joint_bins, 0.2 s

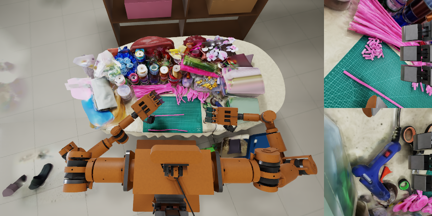R joints 114 -33 -112 -89 -49 -73 74, 350 -390 34, 21 -39 -90, -85 -52 3, 74, tips -132 -44 139, -174 -124 120, -153 -158 129, -130 -185 115. L joints -91 -58 -45 118 -149 3 -38, 390 106 127, 6 11 -99, 100 -5 6, 57, tips -135 57 130, -150 122 128, -127 150 128, -101 174 116. Camera -3 45 1271, 34 0 -94, 0 -100 0

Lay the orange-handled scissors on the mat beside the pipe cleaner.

127 126 127 125 126 131 130 164 128 128 128 128 128 128 128 128 128 128 128 128 128 128 128 128 128 128 128 120 128 128 128 128 128 128 128 128 128 128 128 128
